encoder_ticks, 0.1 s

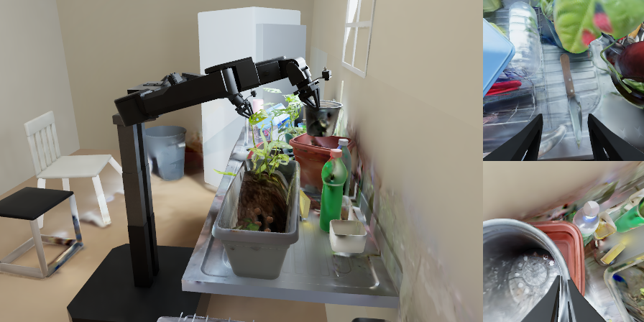R joints -108 12 96 -50 -97 -65 70, 674 -169 342, 50 -16 -85, -44 -89 -9, 7. L joints 41 -88 -45 124 88 31 -45, 389 401 171, 66 -5 -75, -7 -100 1, 48. Camera 545 -1481 608, -10 93 -34, 99 11 0
824,2187,3145,1477,940,1310,2840,7,2512,1051,1532,3454,3049,2398,1535,48

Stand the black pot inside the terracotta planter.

868,2171,3146,1484,940,1274,2821,0,2512,1051,1532,3454,3049,2398,1535,48
